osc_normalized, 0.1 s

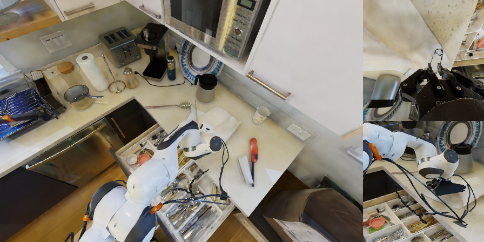R 747 136 55, 25 55 -80, -91 41 0, 24. Camera 329 -133 991, 41 35 -84, 65 -76 0

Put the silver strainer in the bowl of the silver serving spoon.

[0.040, 0.066, 0.068, 0.005, 0.000, -0.106, 1.00]
